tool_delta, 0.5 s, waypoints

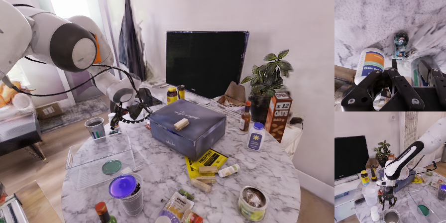R -349 514 816, -51 86 8, -17 -1 -99, 44. Camera 575, -3 47 88, 100 7 0

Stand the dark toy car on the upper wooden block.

R508491512501501499501
